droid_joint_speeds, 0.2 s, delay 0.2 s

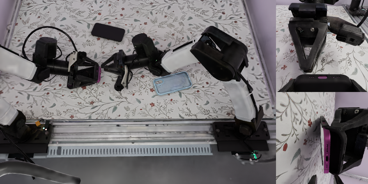R joints 54 129 68 38 -35 -103, 249 105 64, -1 95 -32, -1 32 95, 22. L joints -22 98 24 33 61 35, 222 148 71, 1 -95 -31, -100 -1 1, 75. Camera -196 -1 798, 42 -2 -91, -2 -100 2

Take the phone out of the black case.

[0.00, -0.01, 0.00, -0.01, 0.00, 0.00, 0.78, 0.00, 0.00, 0.00, 0.00, 0.00, 0.00, 0.36]
